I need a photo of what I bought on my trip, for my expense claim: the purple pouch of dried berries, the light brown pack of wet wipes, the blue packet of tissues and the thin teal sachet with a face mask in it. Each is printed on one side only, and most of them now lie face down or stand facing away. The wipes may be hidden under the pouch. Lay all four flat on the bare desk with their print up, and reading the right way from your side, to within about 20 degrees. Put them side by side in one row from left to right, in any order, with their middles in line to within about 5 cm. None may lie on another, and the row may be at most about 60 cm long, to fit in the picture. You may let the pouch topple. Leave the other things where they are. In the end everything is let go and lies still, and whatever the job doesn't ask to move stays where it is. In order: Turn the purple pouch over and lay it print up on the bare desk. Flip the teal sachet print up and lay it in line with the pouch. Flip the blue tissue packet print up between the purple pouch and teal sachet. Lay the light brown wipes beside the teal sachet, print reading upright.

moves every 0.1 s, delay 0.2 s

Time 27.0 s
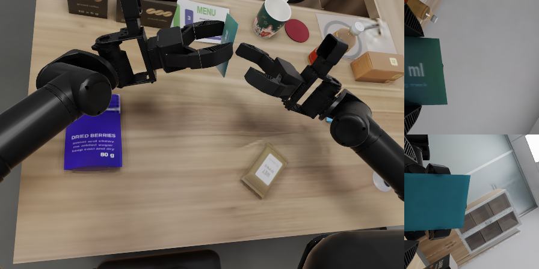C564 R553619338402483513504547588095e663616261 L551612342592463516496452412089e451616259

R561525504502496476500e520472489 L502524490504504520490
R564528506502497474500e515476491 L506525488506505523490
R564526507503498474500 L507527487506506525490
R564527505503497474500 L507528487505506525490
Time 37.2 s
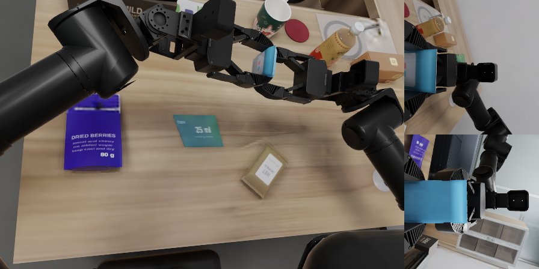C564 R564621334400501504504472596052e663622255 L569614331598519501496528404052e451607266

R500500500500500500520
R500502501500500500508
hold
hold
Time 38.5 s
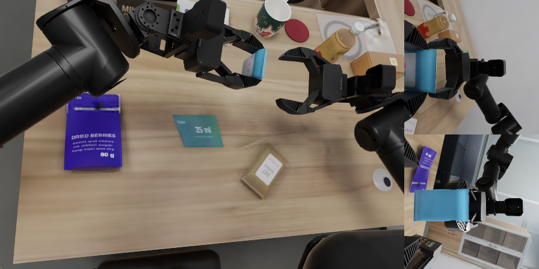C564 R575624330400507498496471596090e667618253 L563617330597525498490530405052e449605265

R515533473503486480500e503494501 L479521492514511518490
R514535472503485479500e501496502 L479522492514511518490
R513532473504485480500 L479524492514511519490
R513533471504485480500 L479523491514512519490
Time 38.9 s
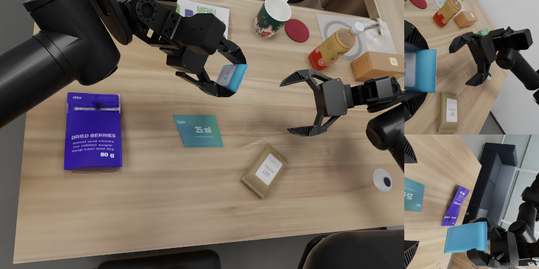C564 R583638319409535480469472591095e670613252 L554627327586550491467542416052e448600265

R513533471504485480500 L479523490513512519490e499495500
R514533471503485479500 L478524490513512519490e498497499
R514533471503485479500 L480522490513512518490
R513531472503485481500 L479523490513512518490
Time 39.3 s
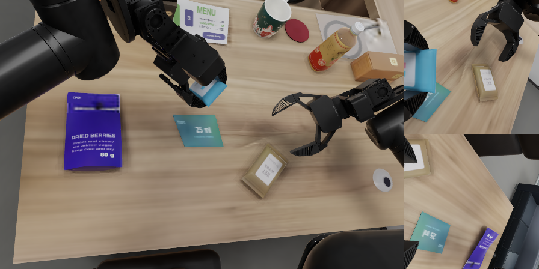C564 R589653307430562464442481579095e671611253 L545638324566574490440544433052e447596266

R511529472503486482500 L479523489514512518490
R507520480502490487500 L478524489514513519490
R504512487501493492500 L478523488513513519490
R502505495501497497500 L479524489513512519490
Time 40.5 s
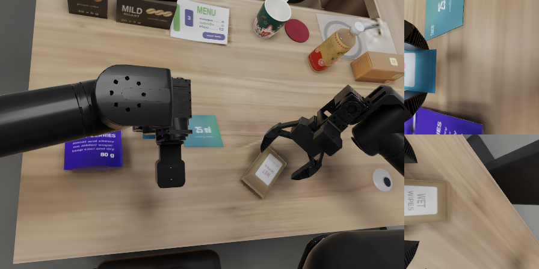C564 R595668294464582455422500562095e671608256 L520668314498597525401501489052e444596263

L500525497
L500518498
L500512498
L500505500500500500518
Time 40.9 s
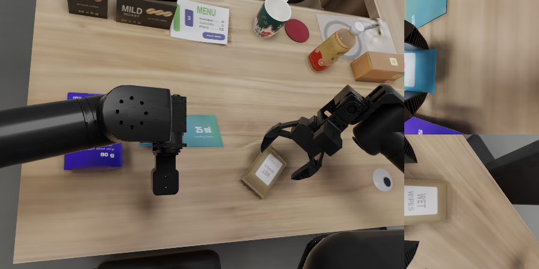C564 R595668294464582455422500562095e672606257 L519678313497597526401499490052e445600263

L500502499500500500518
L500500500500500500515
L500501499500500500507
hold
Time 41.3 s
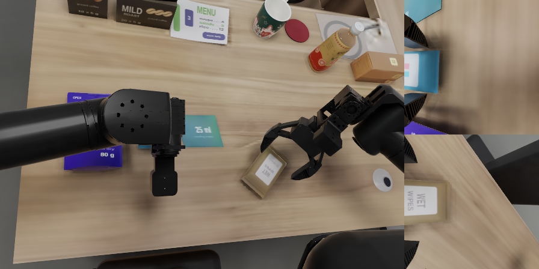C564 R595668294464582455422500562095e672606257 L520679313497596526401499490068e445601263

hold
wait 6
R503510505 L500487500
R507521509 L500475500
R504527506 L500466504
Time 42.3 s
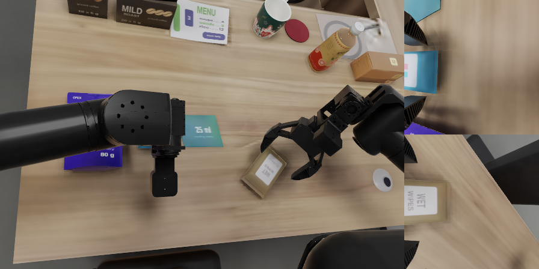C564 R596669295464582455422499562095e671607257 L519679312496597525401499490070e445600263

R501529501 L500466504
R499517498499500500460 L501479504
R500506498499500499460 L501492503
R499501500500500500462 L500498501
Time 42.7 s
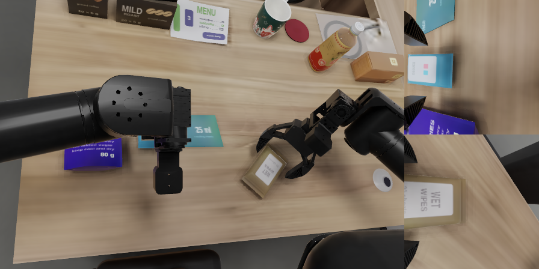C564 R597679296464582455422500562091e669610258 L520668313497597526401499490070e444597263

R499500500500500500477
R499502499500500500486
R499502498500500500486
R499502498500500500486
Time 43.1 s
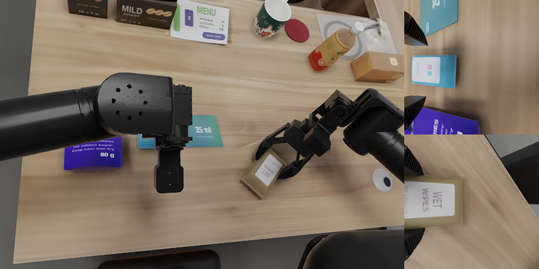C564 R597678297464582455422500562066e669610258 L520667313497597526401499490070e444596263

R499502498
R500502499
R500502499
R500502499
R500502499
R500502499
R500502499
R500502499
R500497499 L494498499499499498524
R501491499 L488495498499497497524
R500479500500501500490 L474489498499492494519
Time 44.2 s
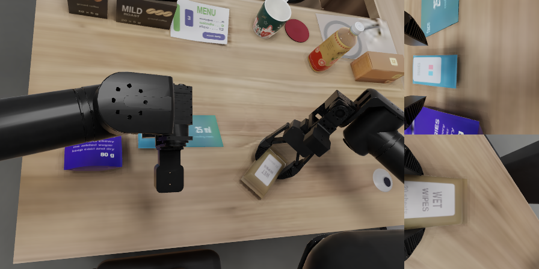C564 R597678297464582455422499562067e669610258 L519667313497597526401500490072e443596262

R499469502500503500490 L466485496498490491508
R497473506501510500490 L457482497499488490500
R496481509501517500490 L456481497499487489500
R495488509500522500490 L455480496498487489500
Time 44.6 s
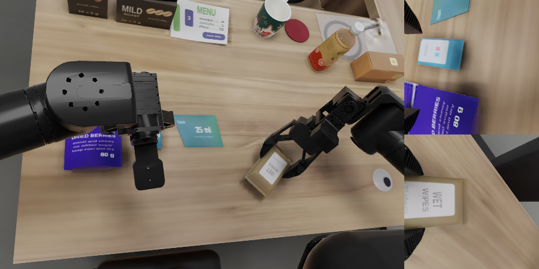C564 R596670297461582458427500569066e672606256 L506662311506597523404512476095e433592249

R494492509500525500490 L455480497498487490500
R495494508500525500490 L454481498499487490500
R495494508500525500490 L454481497499487490500
R495494509500525500490 L453481497498486490500
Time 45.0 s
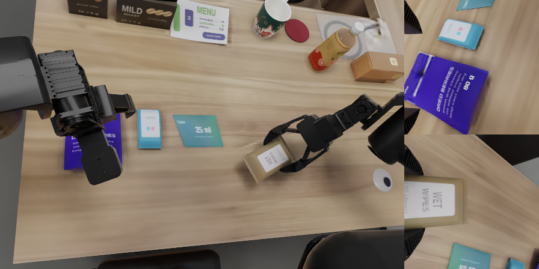C564 R595667302448582475457500590066e677599250 L488654309518596522412526459094e424587232

R494494509500525500490 L454481498498486489500
R494494509500525500490 L455482498498487490500
R494494508501525500490 L456483497498488491500
R495494509501525500490 L469488498499491493500
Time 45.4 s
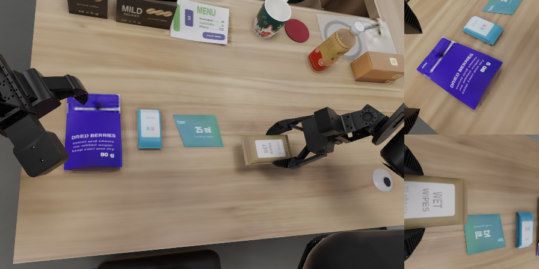C564 R593665307443582494491501600066e680593246 L472647307527594522425535444094e421583219

R495493508500525500490 L479493500500494496500
R494493510500525500490 L491497500500498498500
R494493510501525500490 L496499501
R493493510501525500490
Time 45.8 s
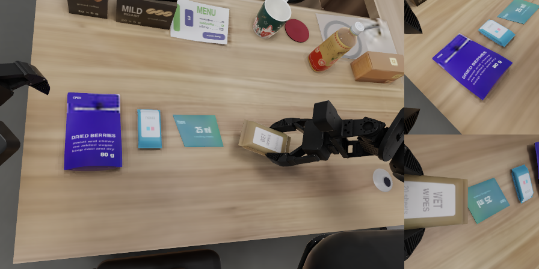C564 R592664311445582517530501595066e681591245 L461642307533591524434540436094e421582213

R493493510500525500490e492526506
R493493511500525501490e490532506
R493493512501525502490
R495495512501525501490
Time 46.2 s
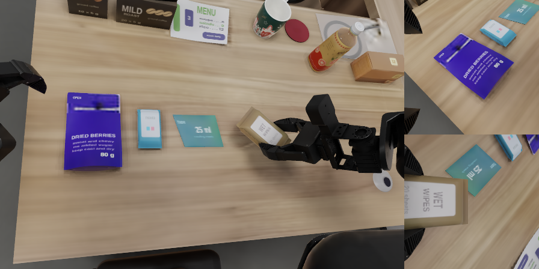C564 R590662315457583537564500577066e679598248 L460642307533591524435540436094e421582213

R494495511500526501490
R493496509499526501490
R492496509500525501490
R493498508500523502490
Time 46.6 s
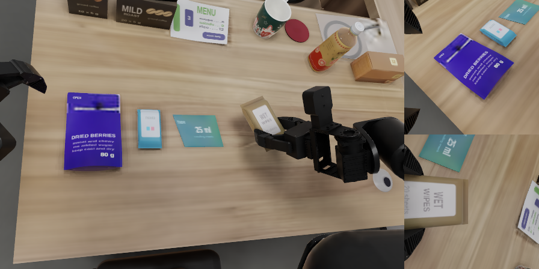C564 R589660320475582551589499546066e673609250 L460642307533591524435541436094e421582213

R492501505500521502490
R494512500500513501490
R495523496499506501490
R499528497499503501490
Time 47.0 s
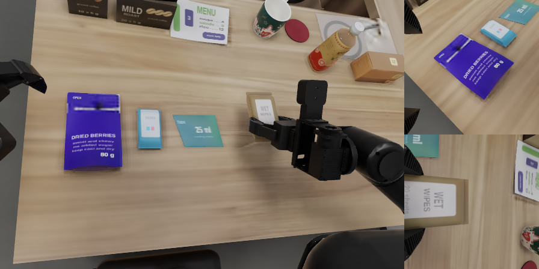C564 R588661324492581558599499514066e666620253 L460642307533591524435541436094e421582213

R498529498
R499527499e500503496
R498524498e499502497
R500516499
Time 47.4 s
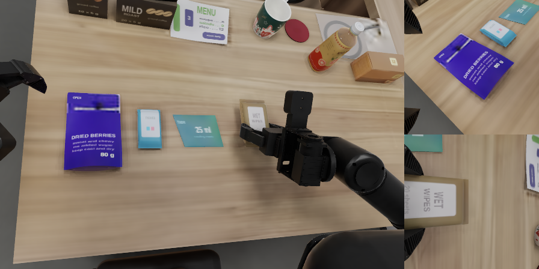C564 R587673323494582557599500510066e664624250 L460642307533591524435541436094e421582213

R500510500
R499504501500500500518
R498501501500500500518
R498499501500500501515
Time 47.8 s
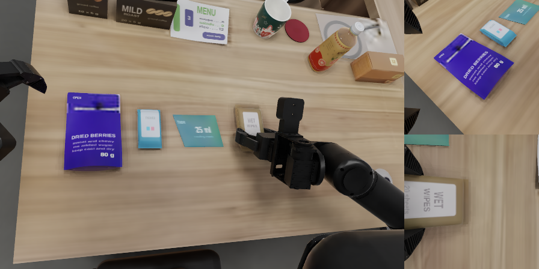C564 R587678322494582557599500510067e664625249 L460642307533591524435541436094e421582213

R499499501500500500507
hold
hold
hold
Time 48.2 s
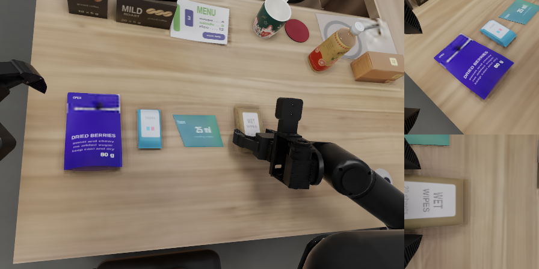C564 R587678323495582557599500510084e664625249 L460642307533591524435541436094e421582213

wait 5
R500493500
R500486500
R502472501
R504463500
R517457499502500500511
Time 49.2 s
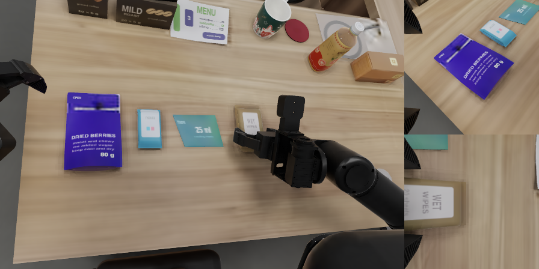C564 R587675322494583556599500510084e665624250 L460642307533591524435541436094e421582213

R529456495502500500511
R539455493502500500509
R541456490e539425477
R535466493
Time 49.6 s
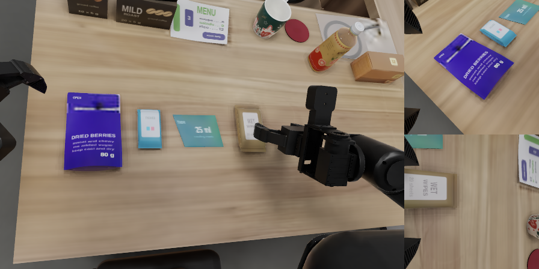C564 R595658320494582557599500510092e672612249 L460642307533591524435541436094e421582213

R525477496
R511490496
R504496499
R499501498
